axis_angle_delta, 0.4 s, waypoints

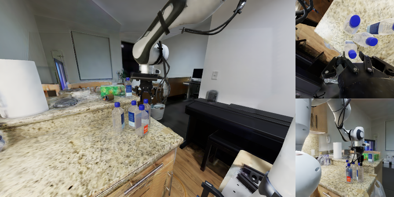R 571 32 169, 0 -1 -100, 73 68 -1, 60. Camera 98 362 363, 77 -56 -29, -58 -81 2

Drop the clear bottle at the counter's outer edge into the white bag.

position: 0.1 0.0 0.0; rotation: 0.81 0.04 -0.59 0.1; gripper: 1.6
